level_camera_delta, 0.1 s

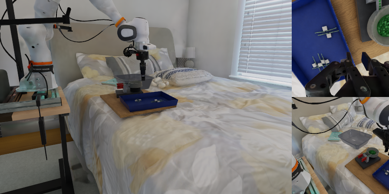R -15 186 1165, 4 100 3, 1 -3 100, 29. Camera 344, 0 25 97, 100 0 0

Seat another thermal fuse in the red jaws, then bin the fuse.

R520516455500484497499
